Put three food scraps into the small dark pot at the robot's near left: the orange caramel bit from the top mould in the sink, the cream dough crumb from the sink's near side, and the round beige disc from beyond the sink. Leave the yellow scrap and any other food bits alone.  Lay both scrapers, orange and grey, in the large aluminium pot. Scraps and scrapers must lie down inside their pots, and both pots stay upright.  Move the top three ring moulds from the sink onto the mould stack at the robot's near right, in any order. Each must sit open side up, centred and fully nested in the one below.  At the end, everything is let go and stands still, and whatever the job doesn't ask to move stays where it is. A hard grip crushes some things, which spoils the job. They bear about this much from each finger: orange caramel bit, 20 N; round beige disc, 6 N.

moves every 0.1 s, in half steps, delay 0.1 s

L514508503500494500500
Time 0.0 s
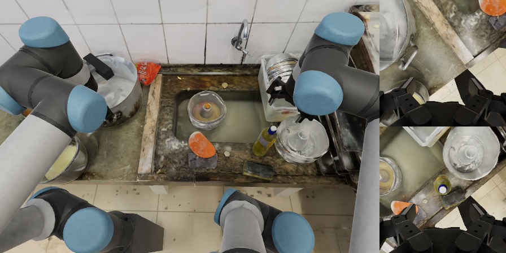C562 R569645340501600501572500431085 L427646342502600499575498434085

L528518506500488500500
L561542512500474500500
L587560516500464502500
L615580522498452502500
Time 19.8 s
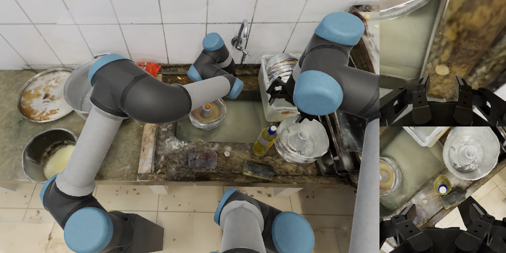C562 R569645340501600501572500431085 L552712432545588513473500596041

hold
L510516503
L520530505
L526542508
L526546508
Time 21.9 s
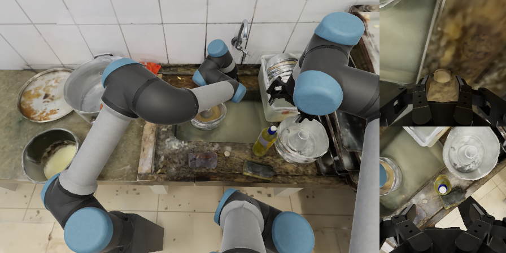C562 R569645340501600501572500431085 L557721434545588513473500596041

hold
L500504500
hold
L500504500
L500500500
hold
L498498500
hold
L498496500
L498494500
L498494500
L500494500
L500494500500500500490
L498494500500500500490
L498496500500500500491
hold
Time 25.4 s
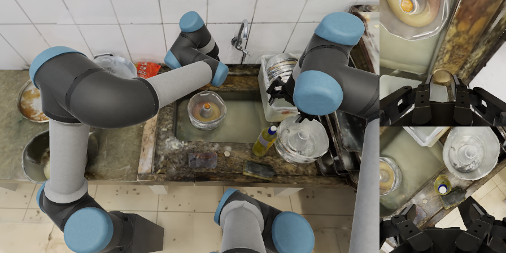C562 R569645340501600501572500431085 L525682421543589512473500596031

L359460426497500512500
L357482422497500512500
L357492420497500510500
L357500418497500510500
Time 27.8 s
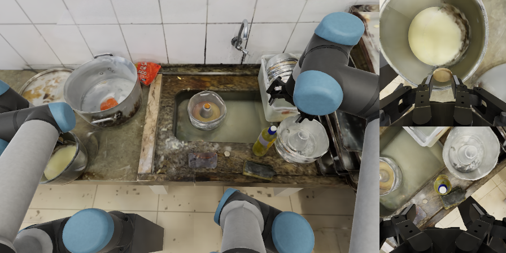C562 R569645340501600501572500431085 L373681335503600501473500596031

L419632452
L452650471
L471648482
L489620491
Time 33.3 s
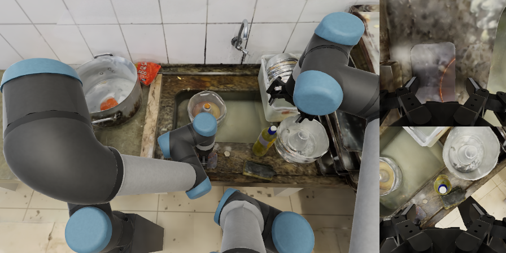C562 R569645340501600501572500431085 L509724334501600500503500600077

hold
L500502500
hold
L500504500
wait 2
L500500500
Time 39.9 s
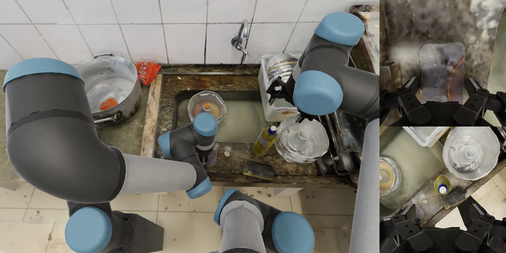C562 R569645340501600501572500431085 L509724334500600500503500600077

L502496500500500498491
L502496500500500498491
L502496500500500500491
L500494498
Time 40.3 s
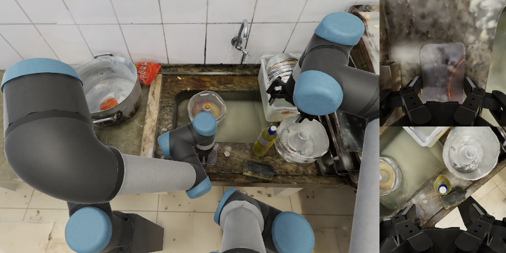C562 R569645340501600501572500431085 L509723334501600500503500600068

hold
L500496498
hold
hold
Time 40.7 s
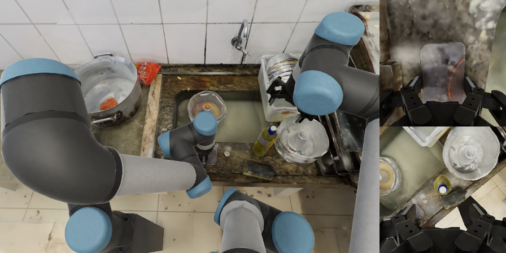C562 R569645340501600501572500431085 L509723334500600500503500600068

L500478500
L500458500
L494412504
L489384507
L472360522
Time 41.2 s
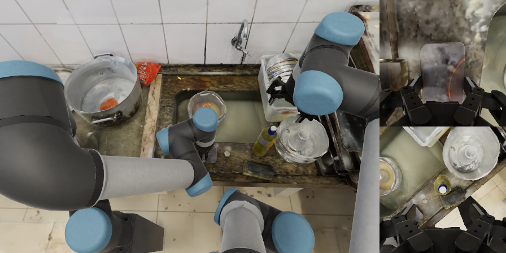C562 R569645340501600501572500431085 L508714334500600499503501600068

L457360535
L430376555500500498492
L415392566500500498492
L396424579500500498493
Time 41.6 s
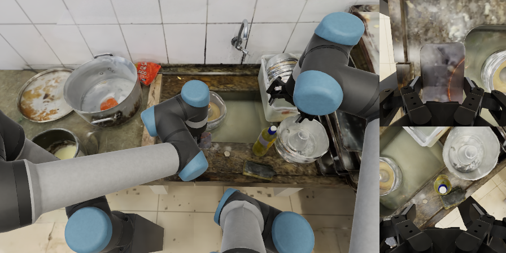C562 R569645340501600501572500431085 L497688343500600499503501600066

L388442584
L379466590
L377476592
L377484592
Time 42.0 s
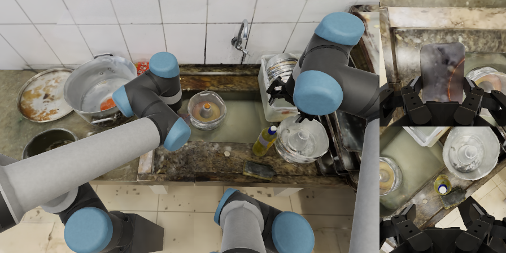C562 R569645340501600501572500431085 L475680358501600500503500600066

L377486592
L377488592
L375488593
L375488593
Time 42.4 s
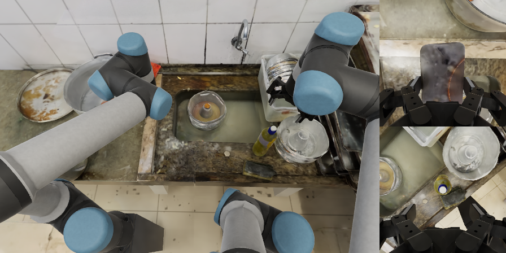C562 R569645340501600501572500431085 L453677375501600500503500600066

L375488593
L375492591
L375496591
L377516592
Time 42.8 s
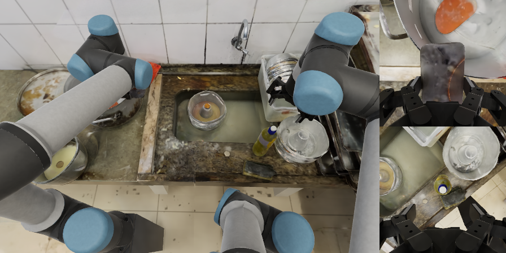C562 R569645340501600501572500431085 L433675390501600500503500600066

L379532590
L392568581
L403590573
L430624553
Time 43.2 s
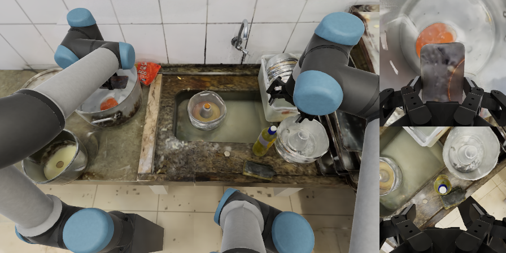C562 R569645340501600501572500431085 L412683405501600500503500600066

L447638540
L473646520
L483642513
L494612502
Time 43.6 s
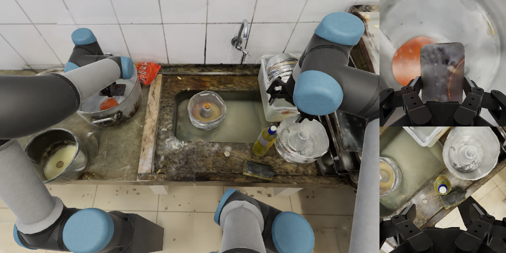C562 R569645340501600501572500431085 L403709412501600500503500600066

L498582500
L498542498500500500514
L498522498500500500510
L498508496500500500510
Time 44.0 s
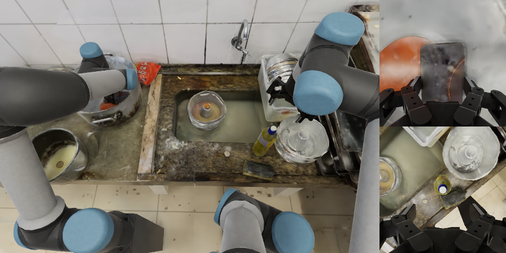C562 R569645340501600501572500431085 L403719412501600500503500600076

L500506496
L500506498
hold
hold
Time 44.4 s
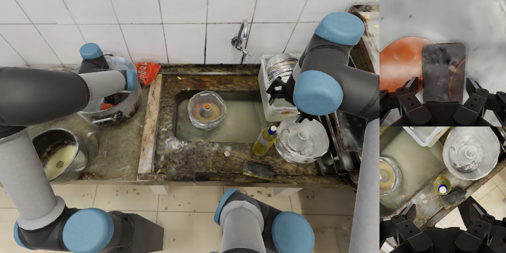C562 R569645340501600501572500431085 L403720412501600500503500600076

hold
hold
L500478500
L500458500
L500408498
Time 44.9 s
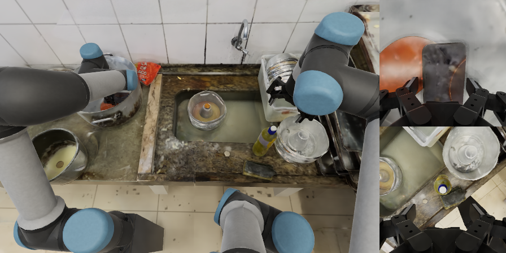C562 R569645340501600501572500431085 L403717412501600500503500600076

L502374498
L517344493
L531342486
L565356466502506500464
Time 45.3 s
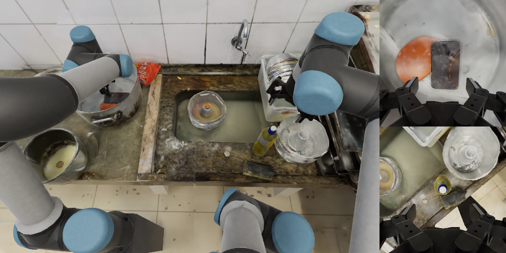C562 R569645340501600501572500431085 L405694410501600499503501600076

L585372454502512500464
L615410436502522500466
L625438429502526500481
L638478420500528500495
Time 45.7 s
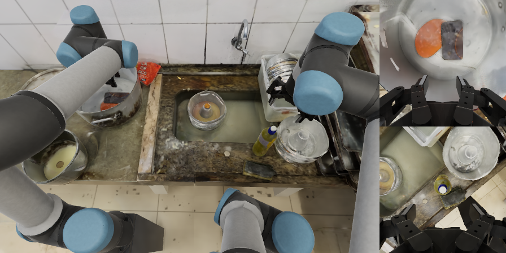C562 R569645340501600501572500431085 L424676400501600500514500599041

L638496420500526500500
L638512420500524500500
L638514420502524500500
L638518420502524500500
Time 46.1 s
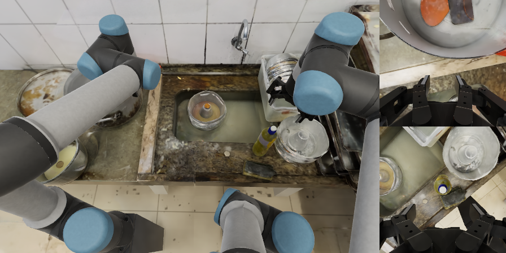C562 R569645340501600501572500431085 L449678386501600500530500595041

L638518420502524500500
L638518422500524500500
L638516422500524500500
L638518420500524500500
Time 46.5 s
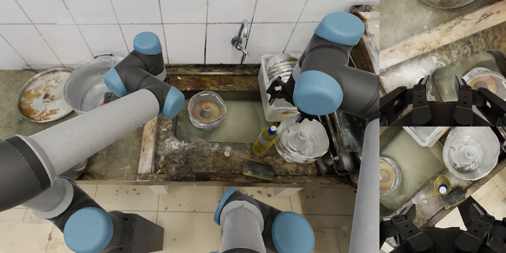C562 R569645340501600501572500431085 L471681373500600500542500591041

L638518420502522500500
L638518420502522500500
L638520420500524500500
L636520419500524500500
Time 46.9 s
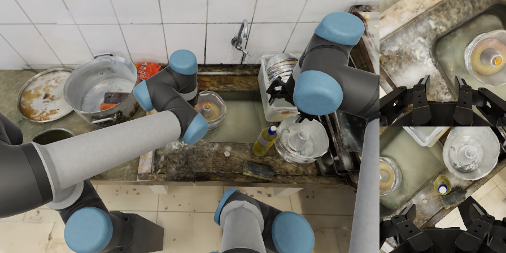C562 R569645340501600501572500431085 L496684358500600500555500583041

L638520420500524500500
L636530421500524498500
L634542425500526498500
L606578441500518500500
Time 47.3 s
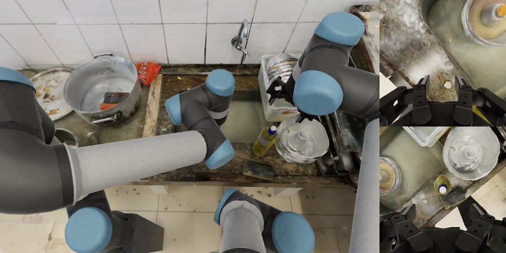C562 R569645340501600501572500431085 L523691342500600500569500572041

L581606456500512500500
L542604479
L519582489
L502542498
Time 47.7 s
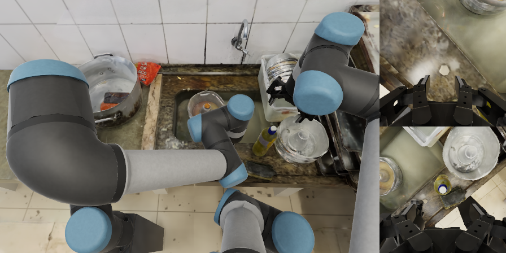C562 R569645340501600501572500431085 L534708337501600500573500569041

L500520498
hold
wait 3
L502518502
L506536502
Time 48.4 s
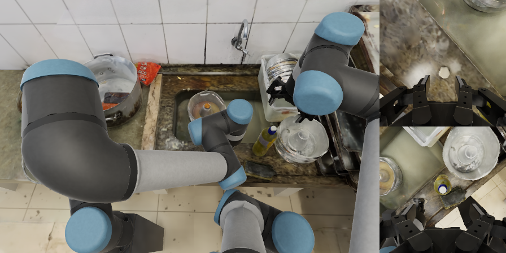C562 R569645340501600501572500431085 L534711337501600500573500569041

L506552504
L504554502
L500542502
L498528500
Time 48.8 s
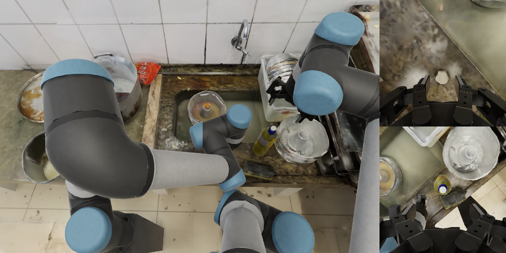C562 R569645340501600501572500431085 L535720337501600500573500569041

L498512500
L498506500
L500502500500500500473
L500500500500500500473
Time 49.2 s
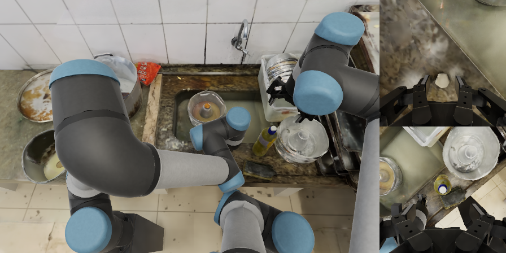C562 R569645340501600501572500431085 L535721337501600500573500569040

L500500500500500500474
L500500500500500500489
L500500500500500500492
L500500500500500500492
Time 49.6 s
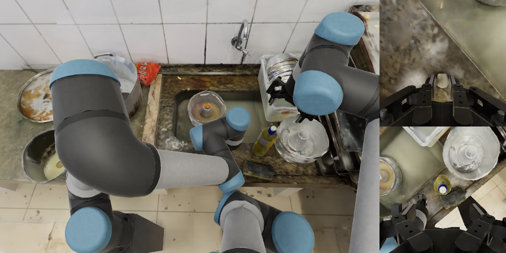C562 R569645340501600501572500431085 L535721337501600500573500569022

L500500500500500500492
hold
L498476500
L494450500
L458420497
L422408494
L378422491
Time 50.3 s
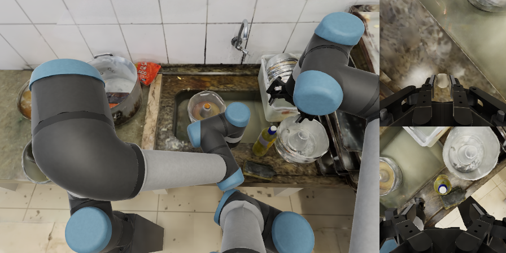C562 R569645340501600501572500431085 L530713337500600500573500569022

L360444490
L346460489
L346460489
L347460487
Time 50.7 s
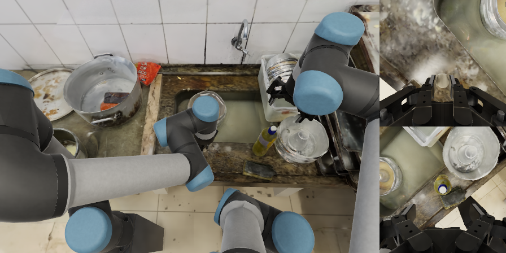C562 R569645340501600501572500431085 L502702335500600500573500569022

L347462487
L347462487
L347462487
L345462487
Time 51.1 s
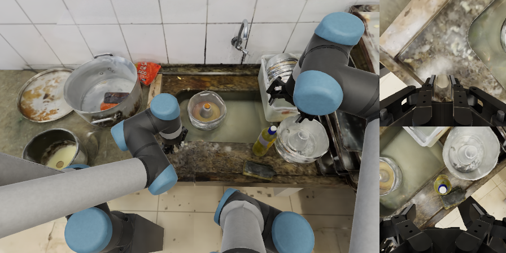C562 R569645340501600501572500431085 L477696333500600500573500569022

L345462487
L345464487
L347464485
L345464485
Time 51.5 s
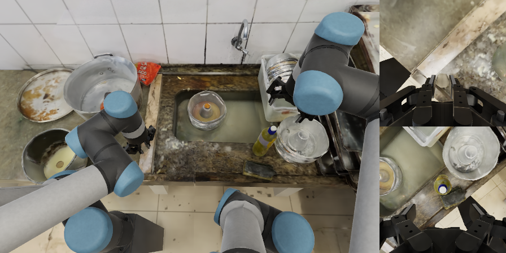C562 R569645340501600501572500431085 L449689330500600500573500569022

L347464485
L347464487
L347462487
L344462489
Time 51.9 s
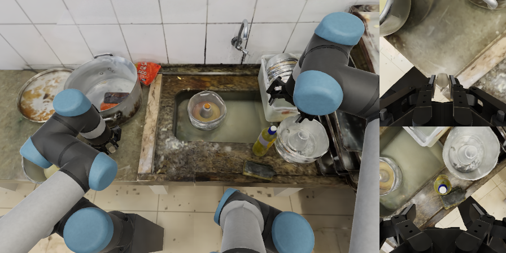C562 R569645340501600501572500431085 L417683327500600499573500569022

L345462487
L344476489
L345490487
L354530490
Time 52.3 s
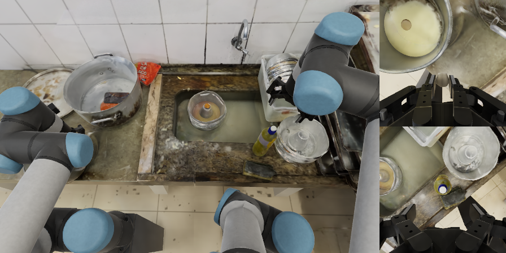C562 R569645340501600501572500431085 L389679325501600499573500569022

L362560490
L396604495
L422628494
L462644497
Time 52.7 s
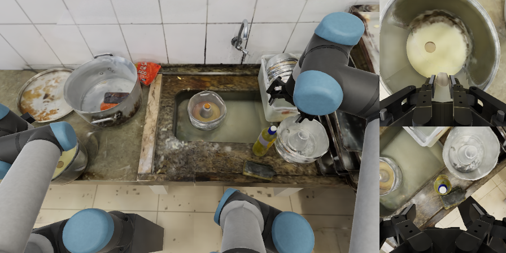C562 R569645340501600501572500431085 L368695323501600500573500569022

L478642496
L494610498
L496580498
L500536500
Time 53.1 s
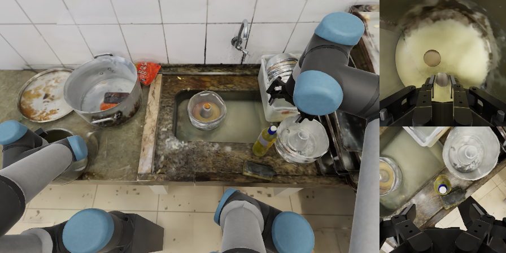C562 R569645340501600501572500431085 L366716323501600500573500569022

L500516500
L500500500500500500514
L500500500500500500512
L500500500500500500512
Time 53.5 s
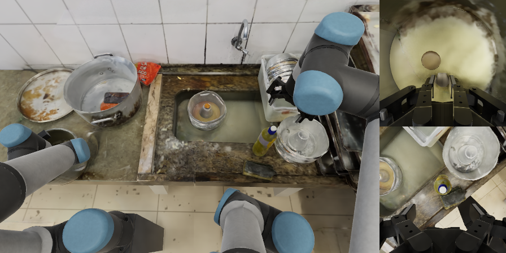C562 R569645340501600501572500431085 L366718323501600500573500569026

hold
hold
hold
L500478500
L500456500
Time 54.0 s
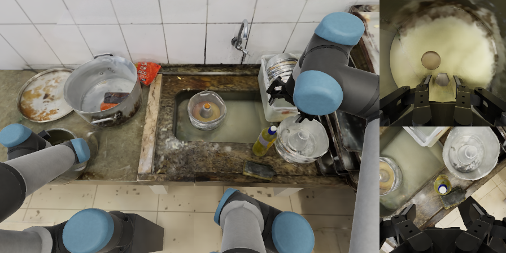C562 R569645340501600501572500431085 L366718323501600500573500569034

L500408502
L502376504
L517348513
L531346520
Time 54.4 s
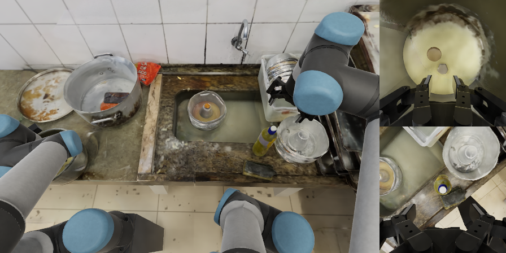C562 R569645340501600501572500431085 L366701323501600499573500569034

L564360537502500500507
L587374548502500500507
L618414562502500500506
L629440569
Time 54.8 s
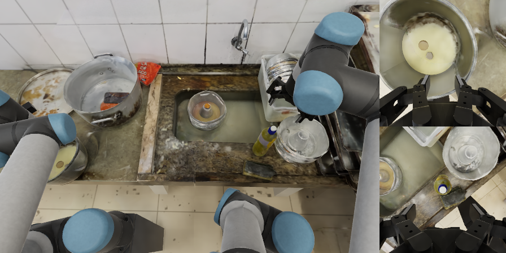C562 R569645340501600501572500431085 L378677329501600499573500569041

L641480574
L643496574
L645512574
L645514574500502500500
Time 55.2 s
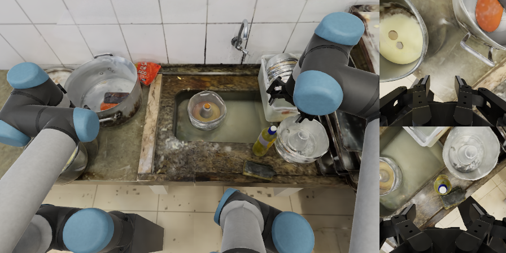C562 R569645340501600501572500431085 L407674343501600500573500569041

L645516574
L643516574
L645518574
L645516576
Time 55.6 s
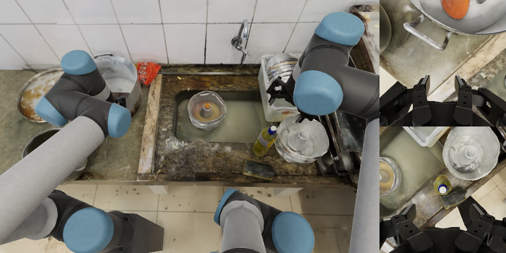C562 R569645340501600501572500431085 L433677356501600499573500568041

L645516576
L645516576
L647518575
L647518575502502500500
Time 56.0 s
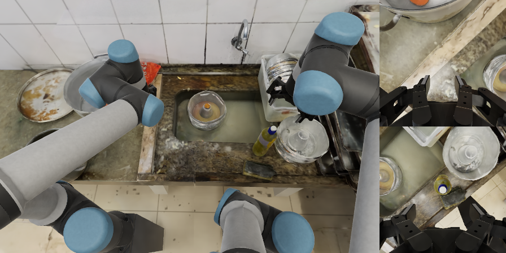C562 R569645340501600501572500431085 L459681370501600499573500568041

L645518574
L645518574
L645518574
L647518575
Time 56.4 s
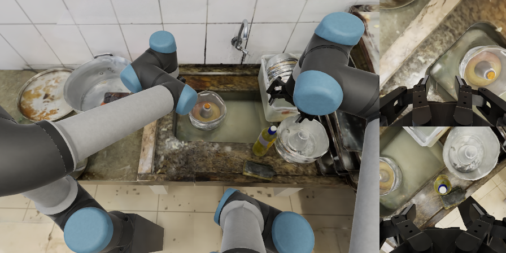C562 R569645340501600501572500431085 L482684381501600500574500568041

L643530572
L639542570
L610578556
L585608544
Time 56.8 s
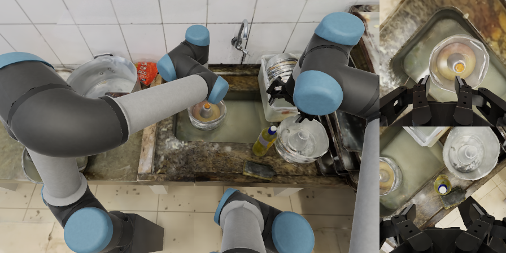C562 R569645340501600501572500431085 L507690394501600500574499568041

L543608521
L521586512
L504542502
L504520502
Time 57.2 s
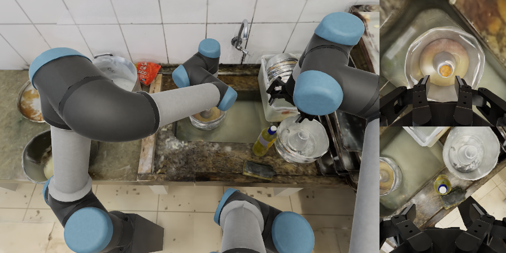C562 R569645340501600501572500431085 L515707398501600500574499568041

hold
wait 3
L504518502
L506536504
L506552504
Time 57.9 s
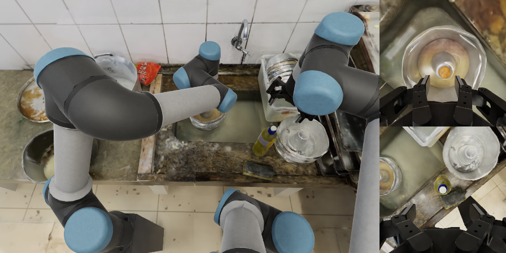C562 R569645340501600501572500431085 L515710398501600500574499568041

L504556502
L502544500
L500530500
L498514498
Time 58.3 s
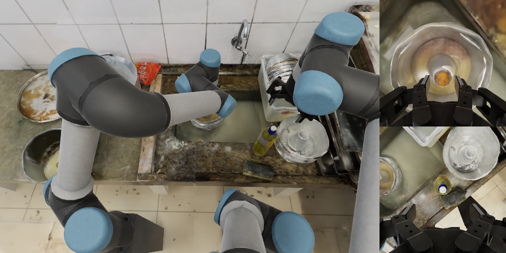C562 R569645340501600501572500431085 L516719399501600500574499568041

L498508498
L498504498500502502485
L498502500500502500485
L498502500500502500486
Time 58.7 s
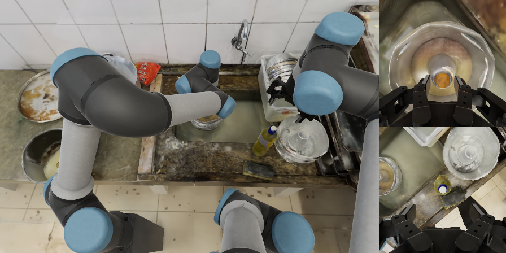C562 R569645340501600501572500431085 L516720399500600500574499567026

L500502500
L500482498
L500462498
L500444500
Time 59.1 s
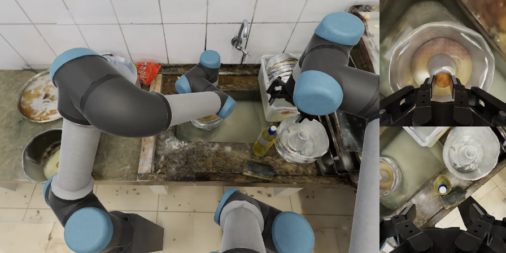C562 R569645340501600501572500431085 L516717399500600500574500567026

L500440502
L500458502
L500478502
L502492502
